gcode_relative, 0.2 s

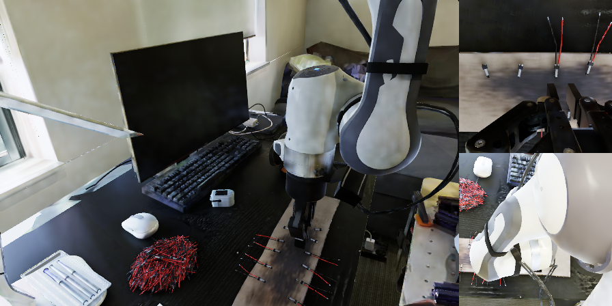R 326 108 43, 1 1 -100, -10 99 1, 16. Camera 158 611 497, 50 -75 -44, -84 -54 -5

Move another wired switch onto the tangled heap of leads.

G91 G1 X0.0 Y0.0 Z0.0 A0.0 B0.0 C0.0 S16.6
